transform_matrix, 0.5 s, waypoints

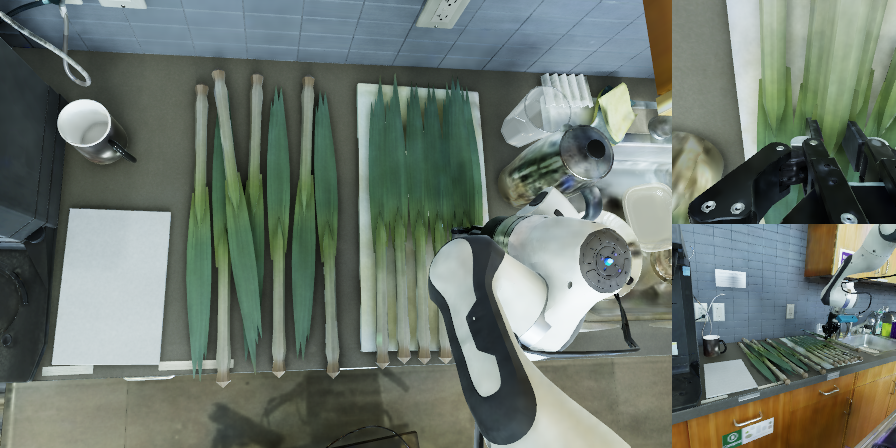R 563 -225 215, 25 -2 -97, 14 99 1, 23. Camera 489 141 998, 15 -16 -97, -16 -98 14
matrix: -0.959 0.139 0.248 0.563 0.137 0.990 -0.024 -0.225 -0.249 0.011 -0.968 0.215; gripper: 0.023

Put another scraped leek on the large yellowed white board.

matrix: -0.962 0.133 0.237 0.571 0.129 0.991 -0.031 -0.253 -0.239 0.000 -0.971 0.209; gripper: 0.000
